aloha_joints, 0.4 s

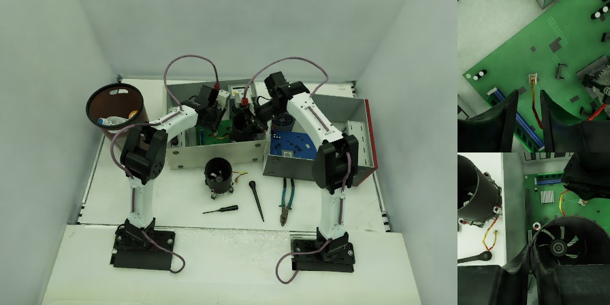R joints 24 120 112 -65 -52 -63, 362 -16 185, -16 79 -59, 99 14 -8, 5. L joints -23 118 88 -25 1 2, 457 106 71, 51 -24 -82, -43 -90 0, 25. Camera -170 11 990, 48 3 -88, 6 -100 0
[-0.409, 2.056, 1.529, -0.438, 0.013, 0.032, 0.29, 0.418, 2.092, 1.948, -1.133, -0.900, -1.100, 0.06]

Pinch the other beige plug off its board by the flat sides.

[-0.409, 2.056, 1.529, -0.438, 0.013, 0.032, 0.29, 0.415, 2.099, 2.000, -1.107, -0.944, -1.125, 0.00]
